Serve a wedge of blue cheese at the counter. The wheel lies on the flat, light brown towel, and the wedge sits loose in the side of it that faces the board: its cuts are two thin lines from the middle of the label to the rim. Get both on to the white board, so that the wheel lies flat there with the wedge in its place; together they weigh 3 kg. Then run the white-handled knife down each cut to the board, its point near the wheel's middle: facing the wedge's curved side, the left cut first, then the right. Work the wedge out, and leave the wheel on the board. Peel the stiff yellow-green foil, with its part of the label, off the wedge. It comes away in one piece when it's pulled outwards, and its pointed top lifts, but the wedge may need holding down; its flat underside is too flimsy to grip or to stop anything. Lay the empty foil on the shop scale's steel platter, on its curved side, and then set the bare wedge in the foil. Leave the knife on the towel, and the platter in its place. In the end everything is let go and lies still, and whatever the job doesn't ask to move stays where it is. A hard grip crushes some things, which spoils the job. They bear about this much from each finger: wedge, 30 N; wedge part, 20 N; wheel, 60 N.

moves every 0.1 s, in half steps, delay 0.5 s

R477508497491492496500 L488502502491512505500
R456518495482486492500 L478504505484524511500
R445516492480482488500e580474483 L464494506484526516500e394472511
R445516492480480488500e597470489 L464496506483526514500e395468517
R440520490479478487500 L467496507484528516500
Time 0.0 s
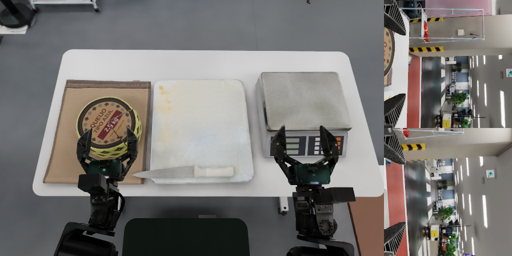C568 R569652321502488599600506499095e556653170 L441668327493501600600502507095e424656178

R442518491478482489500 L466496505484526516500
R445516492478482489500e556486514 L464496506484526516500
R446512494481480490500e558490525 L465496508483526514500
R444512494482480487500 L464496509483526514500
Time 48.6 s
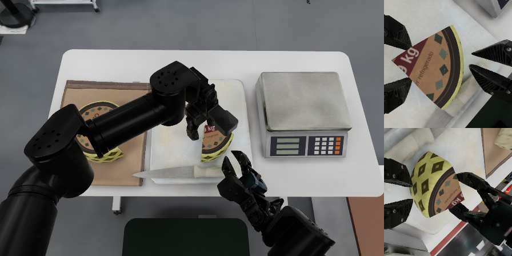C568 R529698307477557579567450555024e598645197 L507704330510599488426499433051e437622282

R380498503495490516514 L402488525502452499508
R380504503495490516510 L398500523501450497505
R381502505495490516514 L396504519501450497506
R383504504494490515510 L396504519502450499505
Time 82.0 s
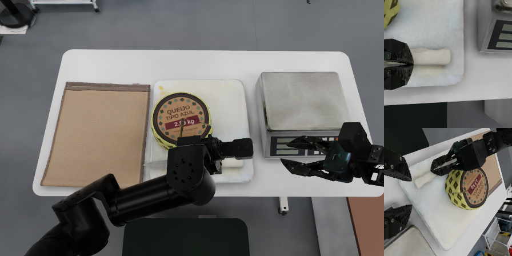C568 R562672302440572536552500586044e624580209 L522709301532595503501503400000e440653256

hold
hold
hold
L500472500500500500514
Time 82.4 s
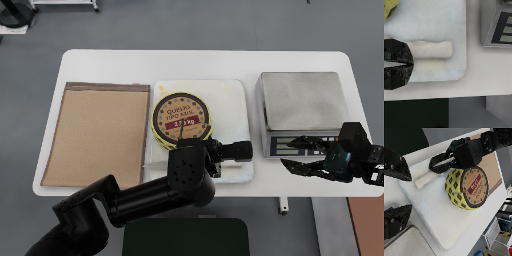C568 R562672302440572536552500586044e624580209 L521712298531595501500500400000e440653255

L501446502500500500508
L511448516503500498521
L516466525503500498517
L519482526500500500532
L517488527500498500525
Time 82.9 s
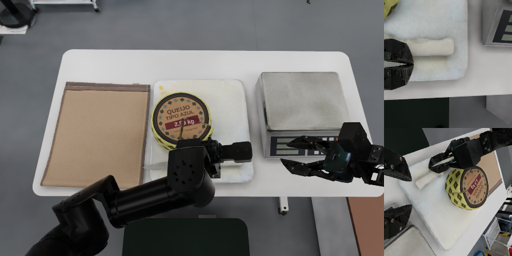C568 R562672302440572536552500586044e624580209 L521711298530595500501499400001e440653256

L515492523500498500517
L508496514500500500507
L507496512503500501522
L507498512502500499520
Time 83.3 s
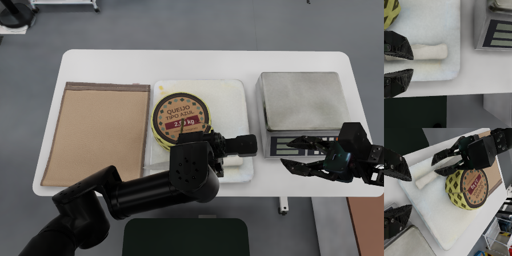C568 R562672302440572536552500586044e624580209 L523704300531595500501500400022e441649260

L510496513500500500515
L510496513500498500506
L512496514
L508498510
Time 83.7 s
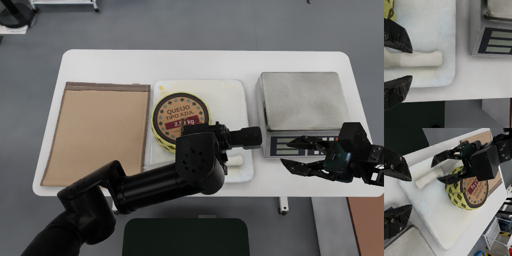C568 R562672302440572536552500586044e624580209 L525702304531595500502500400044e445647262

L501498506
Le498492508
hold
L499498503
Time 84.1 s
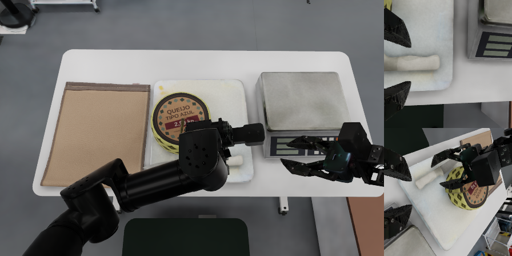C568 R562672302440572536552500586044e624580209 L527702306531595501502500400061e446647263

hold
hold
hold
L503520498
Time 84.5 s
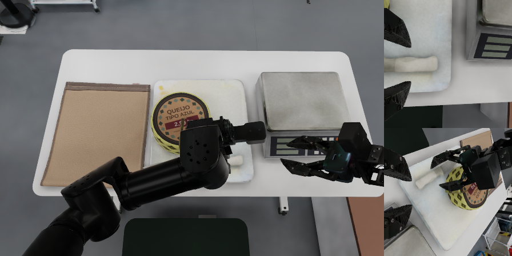C568 R562672302440572536552500586044e624580209 L528702307531595500502500400061e447646264

L504534500500498500500
L503540496
L503532496
L501518497
L503514498
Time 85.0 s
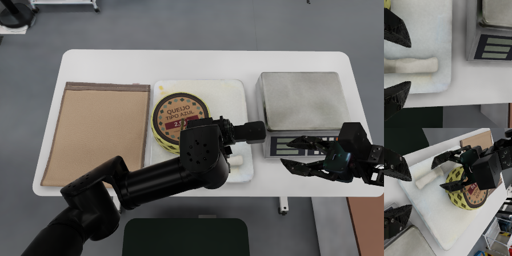C568 R562672302440572536552500586044e624580209 L528702307531595501502501400061e447646263

L505516502
L502516503
L502514503
L504514503
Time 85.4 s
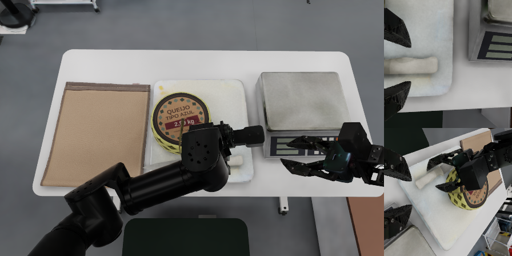C568 R562672302440572536552500586044e624580209 L529708307531595501503501400061e448648261

L504514503
L502508503
L499502503501498502460
L499500503501498502460
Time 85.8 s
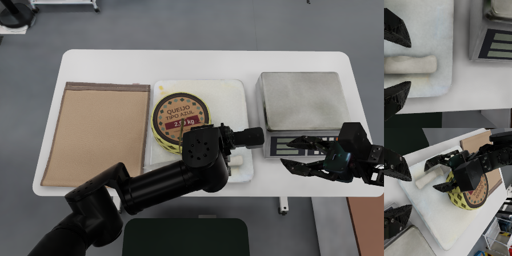C568 R562672302440572536552500586044e624580209 L530711307531595501503500400061e448648261

L499500503500500500460
L499498503500500500463
L499498503500500500463
L499500503500500500463
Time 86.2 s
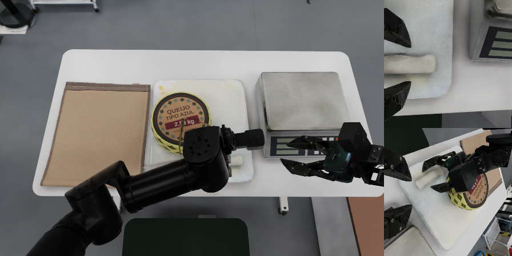C568 R562672302440572536552500586044e624580209 L530713307531595501503500400058e448647262

hold
hold
hold
hold
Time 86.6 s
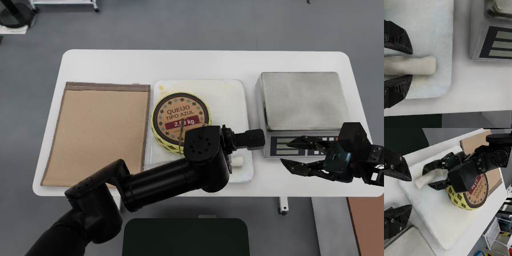C568 R562672302440572536552500586044e624580209 L530713306531595501504500400038e448646263

R486500499510500492500 L499470498
R469502497522500486500 L498440497
R466502489516496489500 L503442501
R465502487515496489500 L504444500
R465502494522498486500 L500436496
R465502487516498491500 L503444501
R465502487515498489500 L502442503
R466502492522498483500 L498436497
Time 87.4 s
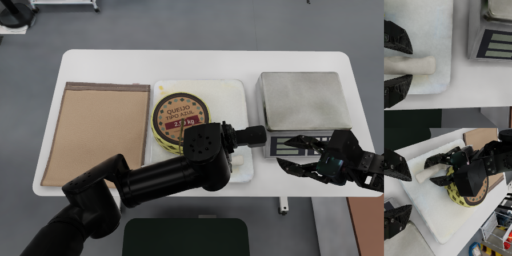C568 R559672302445572543552489585044e624579208 L530707306531595500504499400038e448644265

R465502490516496491500 L503446501
R461504487516496491500 L500458512496504500490
R459502493525498484500 L491456525491504500490
R444502486525496484500 L482452558491504500490
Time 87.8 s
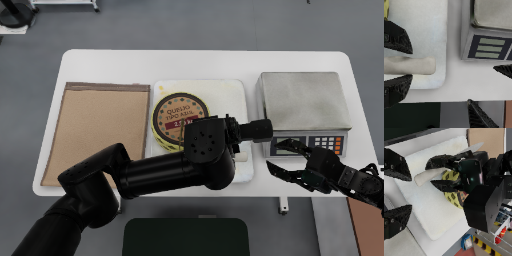C568 R553672301451570552549473583044e624578208 L530696306531595500504499400038e447639270

R447502486523496485500 L477464566487506501490
R459502488514498492500 L479478553491504500490e489454529
R462502489515498494500 L481480552490504499490e492448530
R464502497521498488500 L480474562488506500490
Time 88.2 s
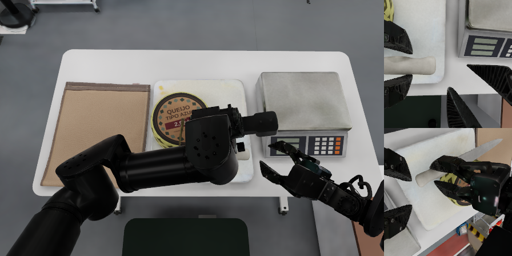C568 R548672301459566563545454577044e624581209 L529686306530595497502496400038e448634274

R463506491514496492500 L479478557492502502490
R460504495516496491500 L491488525
R462502501522498486500 Le496478509
R444504499523498485500 L503502496e491478509
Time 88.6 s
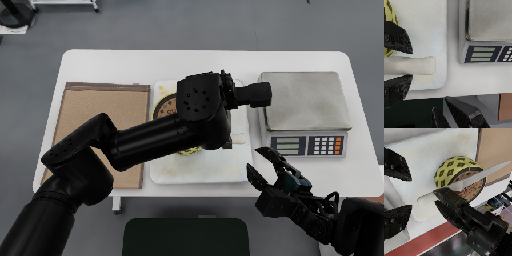C568 R540672300464559572538438569044e625591214 L526680316531594487497487401038e447626279

R442508503527498483500 L494498506
R438512507525496484500
R443516513524496482500
R449510519524496482500e440570545 L503502496
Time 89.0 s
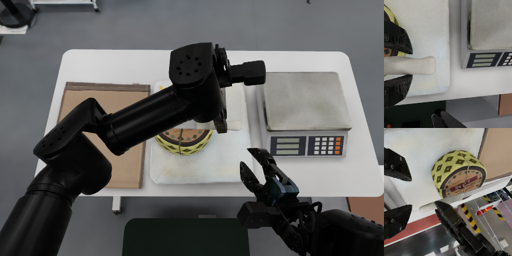C568 R534672301469551581530425559044e622606218 L524676324530594482495483402038e447619283

R456506520522496486500e448552534
R467512514515498489500 Le494484506
R481506511508498493500 Le494484506
R484500509508498493500 L495496507
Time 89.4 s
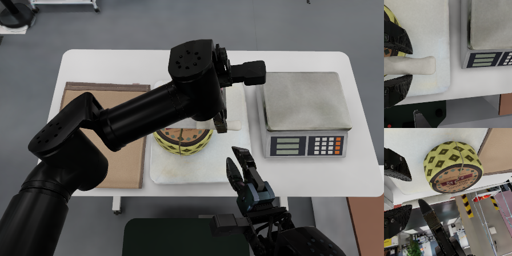C568 R525672304475536590518411541044e612627225 L523676324529594482495483402038e446616284

R486498512510500494500
R481500511509498495500e480518505
R485500511509498495500
R485508506506498494500
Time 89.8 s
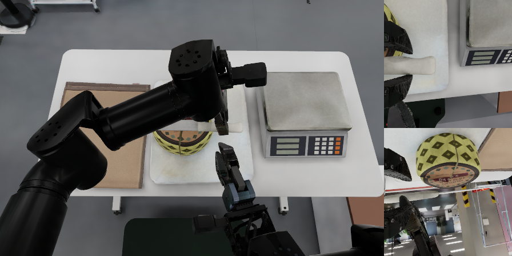C568 R517673308476526594509405529044e603638233 L524677323530594481494482402038e446615284

R485504506508500493500
R486500508509500495500
R489500504 Le496488505
R495498503 Le496488505
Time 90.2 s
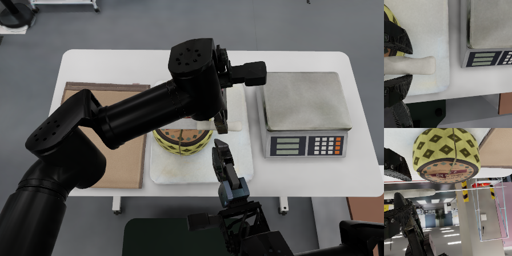C568 R515672310477521595505403522044e599640235 L524676324530594482494483402038e446615284

R497498502 L496498505
Re501504493
hold
hold
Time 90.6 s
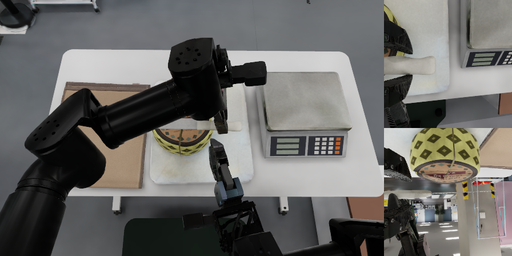C568 R513673311477517596501402518044e596642237 L524676323530594482494482402038e446614284

hold
hold
hold
hold
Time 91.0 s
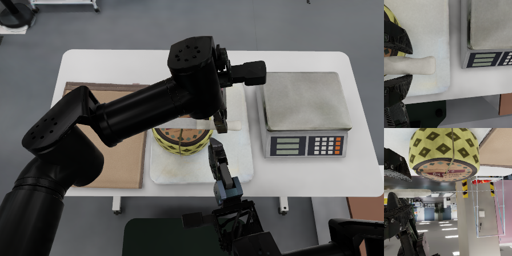C568 R512673312477516596501401517044e596642237 L523676324529594482495483402038e445613285

hold
hold
R494504526
R488508548
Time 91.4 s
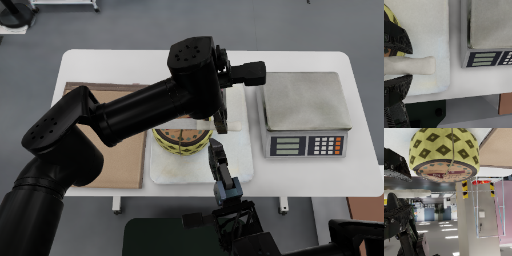C568 R512673311477517596501402517044e596643236 L523676324530594482495483402038e445613285

R489502554
R492500543
R494500531e494508497
R495502524500500500490e495510491
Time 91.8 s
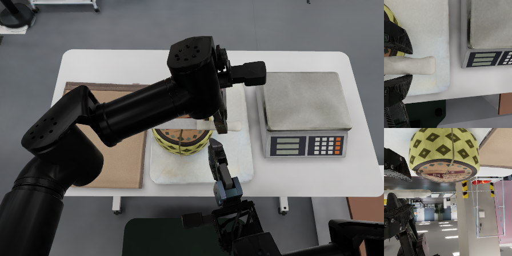C568 R512674312477517596501402518044e595643236 L523676324530594482495483402038e445613285

R496508518500500500490
R496504518500500500493
R496502518
R495500516
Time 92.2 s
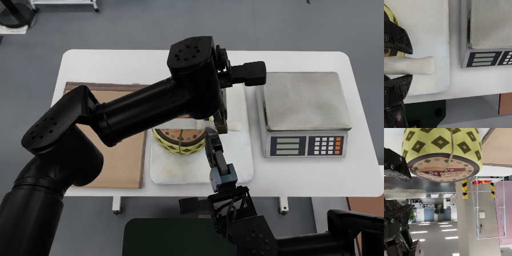C568 R510674321477517596501402517044e593643239 L523676324530594482495483402038e445613285

R495500516
R494500515e493510492
R498500513e494510490
R500504504500502500465
